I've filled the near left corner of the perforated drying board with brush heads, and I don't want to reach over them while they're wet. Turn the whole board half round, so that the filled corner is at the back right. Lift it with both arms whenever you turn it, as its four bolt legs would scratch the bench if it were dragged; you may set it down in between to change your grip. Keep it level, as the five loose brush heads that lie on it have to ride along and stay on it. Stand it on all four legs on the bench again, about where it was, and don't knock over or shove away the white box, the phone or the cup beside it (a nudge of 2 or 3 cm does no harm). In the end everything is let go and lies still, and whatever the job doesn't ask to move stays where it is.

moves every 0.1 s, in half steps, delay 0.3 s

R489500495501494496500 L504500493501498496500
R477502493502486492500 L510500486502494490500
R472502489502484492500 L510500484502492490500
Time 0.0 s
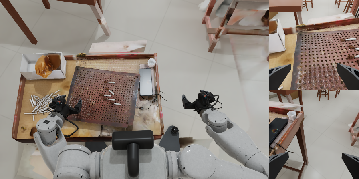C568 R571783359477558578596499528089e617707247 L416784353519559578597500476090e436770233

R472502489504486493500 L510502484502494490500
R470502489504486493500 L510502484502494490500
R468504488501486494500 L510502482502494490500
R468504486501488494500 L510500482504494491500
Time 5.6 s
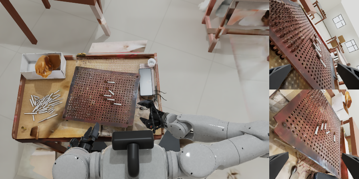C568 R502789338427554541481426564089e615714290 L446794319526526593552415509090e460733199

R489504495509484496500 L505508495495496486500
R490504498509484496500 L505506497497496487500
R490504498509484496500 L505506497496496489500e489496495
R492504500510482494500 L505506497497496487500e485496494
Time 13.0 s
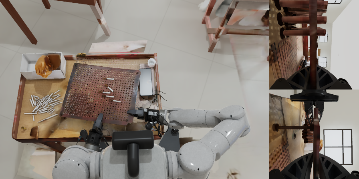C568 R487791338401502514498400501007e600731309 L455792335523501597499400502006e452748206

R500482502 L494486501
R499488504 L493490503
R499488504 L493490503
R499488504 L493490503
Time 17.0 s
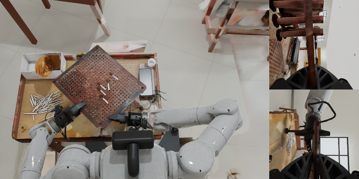C568 R463776326400500505500400501007e592731317 L435778345578502562501400501007e391742234

R474496481500494500493 L498492510502508499492
R473498483500500500493 L497492512500502498492
R467498484500504500493 L492492515500500498492e479476526
R463496481498504501493 L491492519500500498492e474470531
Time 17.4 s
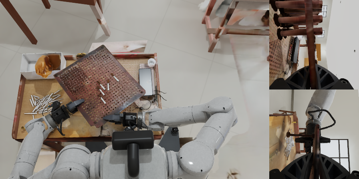C568 R457776325400500503500400501007e588733319 L433778349581502558502400501008e385738241

R463496481498504501494 L492492517
R472496481 L495494511500500498493
R472494481500504502494 L495490513
R466496486500510500494 L492492517503498497493e487482522
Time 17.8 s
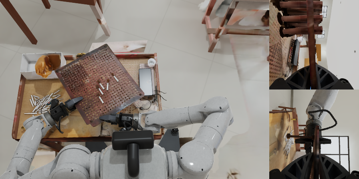C568 R452776326400500509500400501007e584736320 L430778352581502559502400501008e382735246

R462496485500512500494 L490494518e486480525
R462494485500512502494 L490494518500498498492
R473494485500506502494 L493494513
R472496487500506502494 L492494515
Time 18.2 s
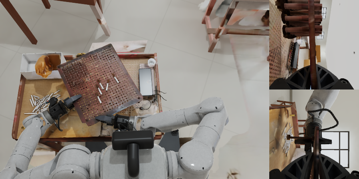C568 R447776326402500518500400501007e580739321 L429777355580501560501400501008e380734248

R467496490500510502494 L491496519500498500492e494492517
R463494491500512502494 L491496522e493490519
R463494491500512500494 L489496520500498500492
R472494489500508502494 L492494515
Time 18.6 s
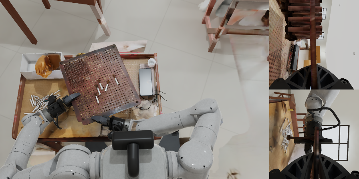C568 R442776326404500527501400501006e575744321 L427777358579501562501400501008e380733251

R471494491500508502494 L492494517
R466494494500510502494 L491496519500496498493
R464492498500510502494 L491496522e498500516
R464494498500512502494 L491496522e497498520
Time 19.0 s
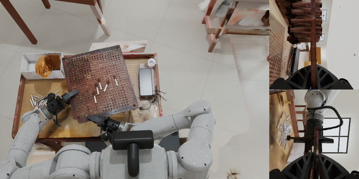C568 R438776327407500537500400501006e569749320 L425777361578502562501400501007e379733254

R466490496501510502494 L491494519
R468490497501508502494 L489494520502498499494
R467492498501508502494 L489496522
R464492498500508502494e464528479 L489498522500496498494
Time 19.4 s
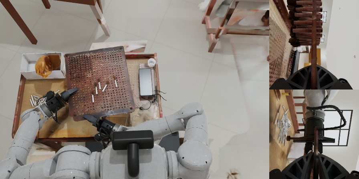C568 R432777330411500546500400501006e562753319 L423777365577502564501400501007e379734256

R464490498500508502494e462530477 L489496522e498498516
R470490495499506504494 L490494518e496492516
R468488495501504502494 L488492518502498500494
R466488496501504502494 L485492521
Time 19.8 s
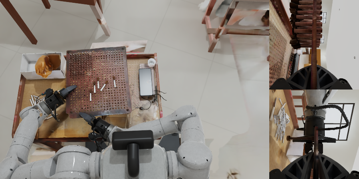C568 R428777333416501554500400501006e556757317 L422778368576501565500400501007e380736258

R464488498501506502494e464522477 L482494523
R471490493e475522476 L488494516
R476500488 L487504511e501500513
R476510488 L485516511e502506517
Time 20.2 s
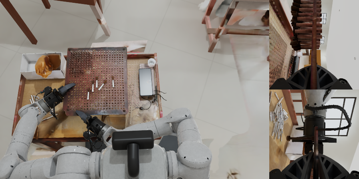C568 R423777335419501559500400501006e550760314 L419777371576502565501400501006e380736261

R474514488 L485520511
R478508487e490518475 L487512509
R480510487e492520471 L490516508
R480514487 L490520508
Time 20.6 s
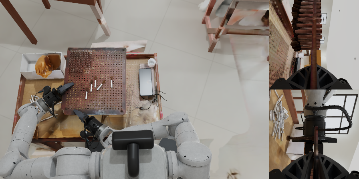C568 R421780337420501560500400501006e547763310 L417781373576502565501400501006e381738264

R480518487 L490522508
R480516487 L489520510e506508520
R481514485 L490518508e503504521
R483504486 L492508506
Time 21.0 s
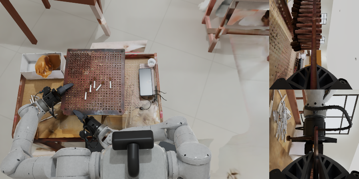C568 R419785337420501560500400501006e546766307 L415786373576502565502400501006e383741267

R485502486501496506494 L494508507500498500494
R487504487499496506494e496516474 L496512507500498502494
R489506487499496506494e496514474 L498514508498498501494
R489504487499496506494 L498514508498498501494
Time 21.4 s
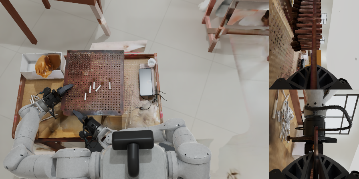C568 R418789338420500560501400501006e545767304 L414789374576502565502400501006e384743269

R487504485499496506494 L498512508500498502494e497494514
R487500485499496506494 L496510507e496490516
R485496484499496506494 L494504507500500502494
R485494484499496506494 L494502507
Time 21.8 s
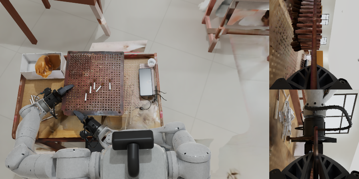C568 R418792339420499560503400503006e544769301 L414793375575505566504400503006e384743271

R485496484499496506494 L495504505500500502494
R488496483501496504494 L495502505
R488494483501496504494 L495500505500498502494
R487496485501494504494 L495504505
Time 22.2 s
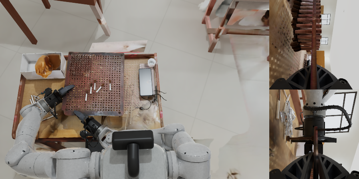C568 R418794339420499560505400505006e544770300 L414795375575507566506400504006e384743272

R487496485499494504494 L495504505
R487496485499496504494 L497506505500500502494
R489496485501496506494 L497504505e497492512
R488498483501496506494 L497506505498498501494e495490511
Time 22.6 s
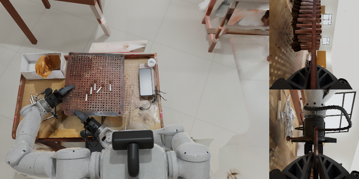C568 R418795339420498560506400505006e543770299 L414797376575509566507400505006e384743273

R487496485501496504494 L495504505
R487494485499496504494 L495502505
R487494485 L495502505
R488492483 L495500505
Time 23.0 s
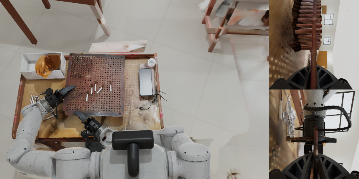C568 R418797340420497560508400506006e543771298 L414799376575511566508401506006e384743274

R488490483 L495498503
R488490483 L495498503
R488490483 L495498503
R488490483 L495498503
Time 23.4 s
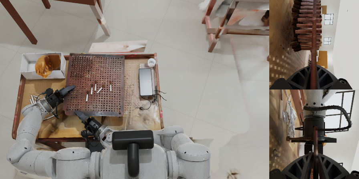C568 R418797340420497560508401506006e543771298 L414799376575510566508401506006e385743275

R488490483 L495498503
R488490483 L495498503
R488490483 L495498503
R490494491497496495540 L496504501497500505540
R494500501495496486540 L498510500492500508540
R495512503493496476540 L499514496489500510540
R496524501490498471540 L497516495489500512540
R491520496490498473540 L493518496489500512539
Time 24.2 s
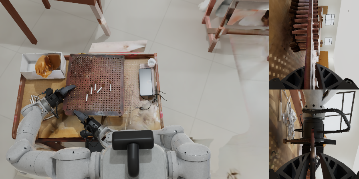C568 R417796340419501559505400508036e543770300 L414800377574514566511401508036e384742274

R489516495490496473524 L491522494487500511525
R487514493491496475508 L494524492487502511509
R490516491493498478500 L496522493489502512500
R492516490494498482500 L495516495492500508500
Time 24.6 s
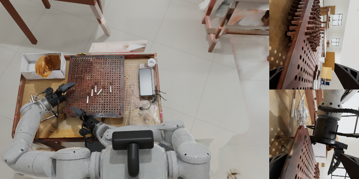C568 R416800341421521557486402516088e542766306 L413803377572524565518403515088e382739273

R494514492495498486500 L496514493492500506500
R505512489495496488500 L487512485492502508500e488474499
R516506483494494490500 L479504476492502508500e482466496
R524506485496494491500 L473500475491500510500
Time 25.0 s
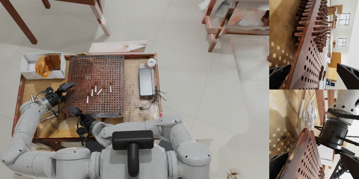C568 R414801341423532556475405519089e541763310 L413805377571530563523405520089e381737273

R521506489496496491500 L476502478491500510500
R522508487496494491500 L479506475492502506500
R524506485497494493500e527502500 L476506472493502504500
R526508484497494493500e530504497 L474506471492500506500
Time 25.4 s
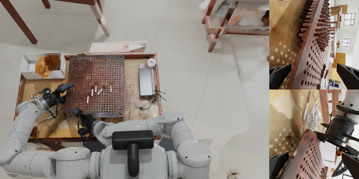C568 R417800339423537552470407521089e543761313 L410804374569536562528407524089e378732272

R526508484496494493500 L474504471492500506500
R526508484496492493500 L474506471492502506500
R526508484497494493500 L474506471495502505500
R527510482497494493500 L474504471495500505500
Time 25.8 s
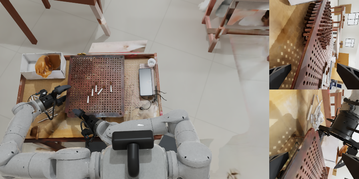C568 R421799336422540548466408521089e548760314 L405803370568540561530408526089e377728270

R522510485497494493500 L479508475493500504500
R523508489497494493500 L484502474
R524506487497492493500 L484498472498498501500
R528504486497492493500 L480496471
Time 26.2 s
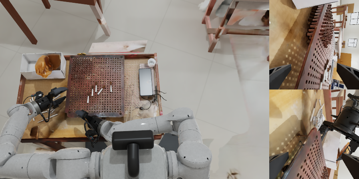C568 R426798334421542544464409521089e553758316 L401801366568542560532409527089e375723268

R528504486499494496500 L481498467496498501500
R528504486499492496500 L481496469
R528504488497492493500 L481498469496498501500
R529504490497494493500 L481496469498496501500
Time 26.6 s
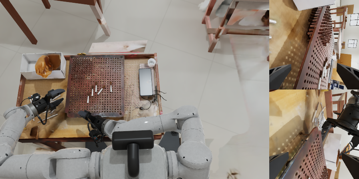C568 R430796333419543540462410519089e558756317 L399798363567541562531409527089e374719266

R521506491499494496500 L484500474
R545488494498488491500 L494484445499488498500
R568466498495480486500 L503462418506476491500
R561474510498488489500 L508486415497484495500
